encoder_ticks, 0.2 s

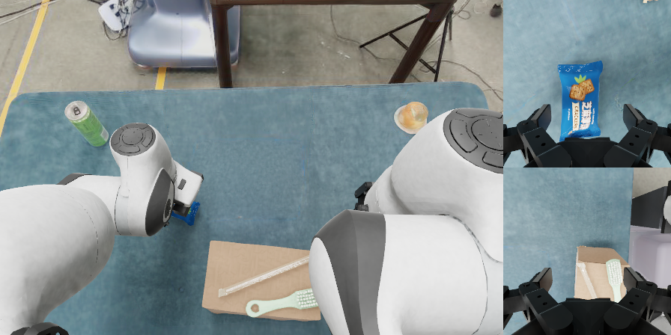R joints -16 -38 28 -148 19 109 44, 341 -151 308, -5 1 -100, -100 -1 5, 85. L joints -9 15 4 -139 -2 154 62, 484 213 58, -2 1 -100, -94 34 2, 85. Camera 230 30 864, 40 -1 -91, 0 -100 1
1864,1616,2366,370,2260,3290,2549,85,1944,2224,2098,464,2023,3796,2756,85

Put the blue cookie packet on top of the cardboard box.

1843,1605,2337,389,2246,3247,2557,85,1955,2274,2087,479,2008,3843,2780,85
